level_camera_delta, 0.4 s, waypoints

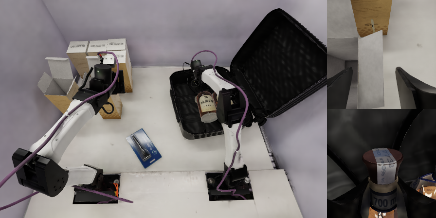R 245 800 619, 27 87 41, 94 -33 8, 33. L -221 600 498, -3 50 87, 100 1 3, 62. Camera 852, 1 85 52, 100 -1 0

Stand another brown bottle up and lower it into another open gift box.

R500438503533501503467 L490508511503498499438
